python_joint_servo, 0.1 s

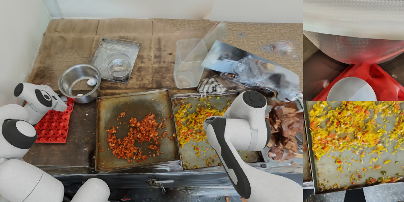R joints 0 -40 0 -158 1 119 45, 330 -267 319, 1 1 -100, 0 -100 -1, 78. L joints 61 50 -33 -102 -3 150 130, 595 587 58, 32 -30 -90, -68 -73 0, 54. Camera 2 20 1164, 48 3 -88, 4 -100 -1
right.servo_j([-0.002, -0.691, 0.000, -2.756, 0.016, 2.077, 0.781])
right.gripper.move(0.078)
left.servo_j([1.071, 0.870, -0.570, -1.773, -0.051, 2.610, 2.275])
left.gripper.move(0.054)

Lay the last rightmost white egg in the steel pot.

left.servo_j([1.070, 0.873, -0.570, -1.769, -0.042, 2.612, 2.272])
left.gripper.move(0.055)
